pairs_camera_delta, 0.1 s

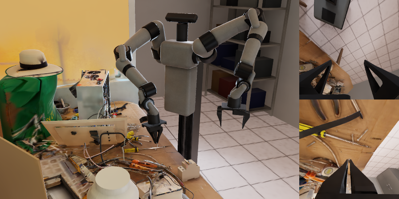R 30 195 1354, 10 97 21, 86 -19 47, 5. L 363 112 1276, 0 94 34, 97 8 -24, 89. Base. Camera 713, 0 -94 -34

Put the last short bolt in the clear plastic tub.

R: position x=-24 y=-25 z=+38 rotation rx=+2.4 ry=+8.8 rz=+4.1 grip=-5 | L: position x=+0 y=+0 z=+0 rotation rx=+0.1 ry=+0.0 rz=+0.1 | base forward=+0 left=+0 turn_left=+0.0
